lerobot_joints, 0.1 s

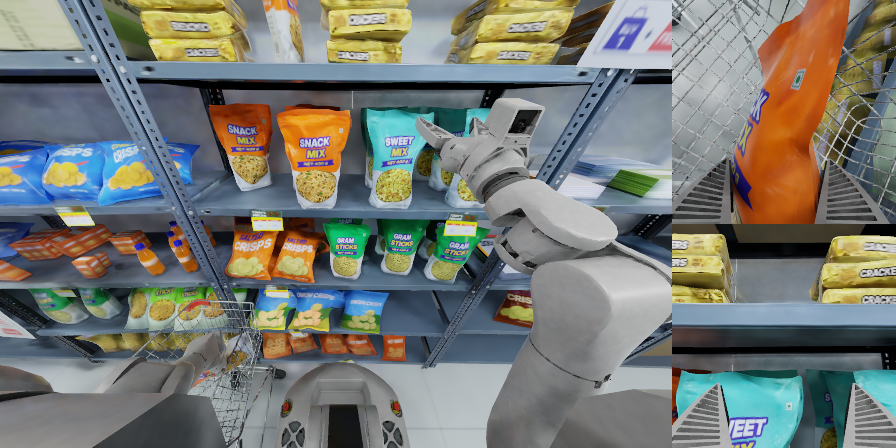R joints -72 -3 3 -170 9 -61 -7, 392 -237 260, 96 -2 29, -1 -100 0, 119. L joints 57 19 3 -29 -122 -16 23, 251 533 -644, 23 32 -92, 79 49 37, 89. Base. Camera -110 23 299, 84 0 -54, 0 -100 0
{"right_j1.pos": -72.2, "right_j2.pos": -3.5, "right_j3.pos": 3.1, "right_j4.pos": -169.9, "right_j5.pos": 8.8, "right_j6.pos": -60.9, "right_j7.pos": -6.8, "right_grip.pos": 99, "left_j1.pos": 57.3, "left_j2.pos": 18.7, "left_j3.pos": 3.3, "left_j4.pos": -29.3, "left_j5.pos": -121.8, "left_j6.pos": -15.7, "left_j7.pos": 23.2, "left_grip.pos": 74, "forward.pos": 0.0, "left.pos": 0.0, "turn_left.pos": 0.0}

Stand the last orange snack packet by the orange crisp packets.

{"right_j1.pos": -72.2, "right_j2.pos": -3.5, "right_j3.pos": 3.1, "right_j4.pos": -169.9, "right_j5.pos": 8.8, "right_j6.pos": -60.9, "right_j7.pos": -6.8, "right_grip.pos": 100, "left_j1.pos": 57.6, "left_j2.pos": 18.4, "left_j3.pos": 2.3, "left_j4.pos": -30.1, "left_j5.pos": -121.2, "left_j6.pos": -15.8, "left_j7.pos": 23.2, "left_grip.pos": 40, "forward.pos": 0.0, "left.pos": 0.0, "turn_left.pos": 0.0}
